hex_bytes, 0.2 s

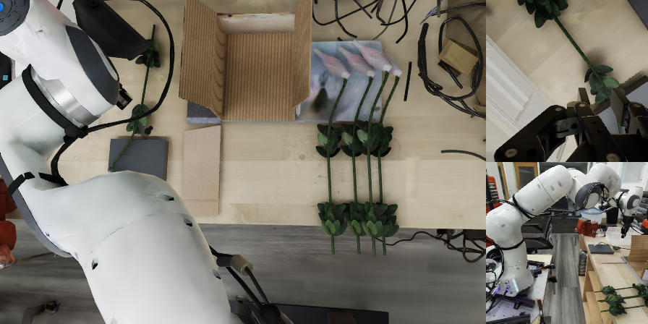R -359 731 234, -7 100 2, 72 6 -69, 29. Camera 865, -15 98 12, 99 15 0

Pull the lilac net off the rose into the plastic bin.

71B8F47C57AE787B49370
